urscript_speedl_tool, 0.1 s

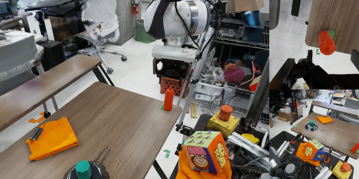R 136 440 703, 0 100 0, -96 0 27, 71. Camera 563, 0 55 83, 100 0 0

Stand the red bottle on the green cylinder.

speedl(in_tool([0.003, 0.000, 0.097, 0.00, 0.00, 0.00]), a=5)
rq_move(46)
